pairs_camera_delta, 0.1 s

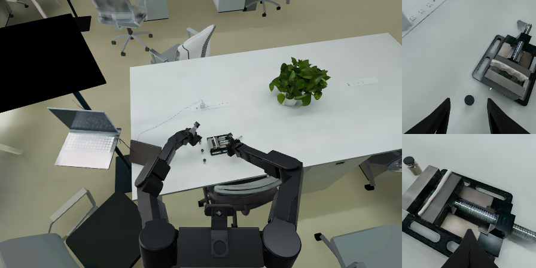R 165 72 1395, -44 -15 89, 81 -50 31, 0. L -18 11 1362, 55 -7 84, 68 61 -40, 44. Camera 1257, -1 -55 -84

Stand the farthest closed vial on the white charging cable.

R: position x=+5 y=-13 z=-20 rotation rx=+0.9 ry=-0.3 rz=+0.4 | L: position x=-3 y=+3 z=-1 rotation rx=-0.1 ry=+0.4 rz=-0.2 grip=+2
